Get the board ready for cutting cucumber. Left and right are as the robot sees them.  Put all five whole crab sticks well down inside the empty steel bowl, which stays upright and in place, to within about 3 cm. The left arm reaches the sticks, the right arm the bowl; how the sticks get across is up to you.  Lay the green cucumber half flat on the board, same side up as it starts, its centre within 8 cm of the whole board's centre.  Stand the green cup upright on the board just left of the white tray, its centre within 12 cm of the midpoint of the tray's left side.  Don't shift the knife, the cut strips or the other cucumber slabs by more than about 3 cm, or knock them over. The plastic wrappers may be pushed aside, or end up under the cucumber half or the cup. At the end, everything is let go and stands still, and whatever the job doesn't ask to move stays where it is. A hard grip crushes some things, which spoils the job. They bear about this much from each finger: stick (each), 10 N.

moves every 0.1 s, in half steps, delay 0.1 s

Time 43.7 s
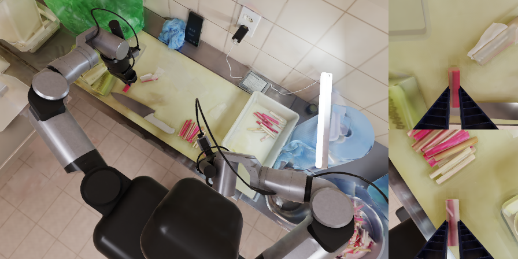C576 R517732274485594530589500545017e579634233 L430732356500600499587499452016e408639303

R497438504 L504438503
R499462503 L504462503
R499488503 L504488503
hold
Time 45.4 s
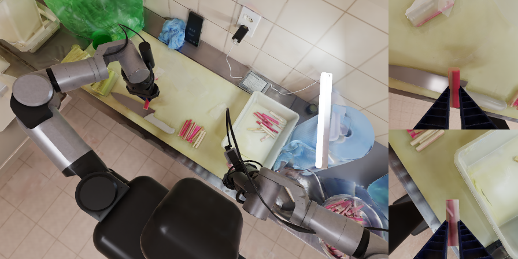C576 R541720260485594531589499546017e595626203 L456723331500600500598500480016e405633300

R543496470 L557498452499488498500
R544496472 L555498453501486497500
R544498472 L554498451502488499500
R546498471 L554498451500488500500
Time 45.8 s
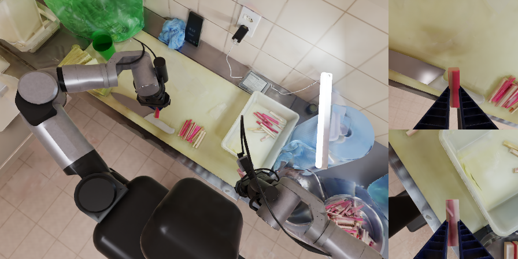C576 R550719254485594531589499546017e598627189 L467723321500600500600500492016e409632302

R547496473 L554498451500488500500
R548496474 L554498451500488500500
R551498477 L554498451499488498500
R552498479 L552498452501486497500
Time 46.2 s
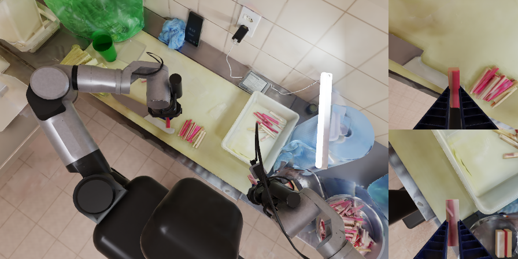C576 R560718249484594531589500547017e598627176 L477723311500600500600500504016e417632306

R553498481 L552498452502486499500
R554498482 L554498451500488500500
R555498484 L554498451500488500500
R555498484 L553498449500486500500
